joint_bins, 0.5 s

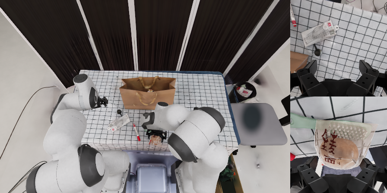R joints 81 11 -40 -156 44 136 -34, 201 -22 38, -46 10 -88, -20 -98 -1, 85. L joints 4 -27 16 -154 9 128 133, 356 375 244, 1 0 -100, -25 97 0, 85. Camera -95 27 1182, 50 3 -86, 4 -100 -1

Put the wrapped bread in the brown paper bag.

127 136 132 130 138 128 120 255 128 128 128 128 128 128 128 254
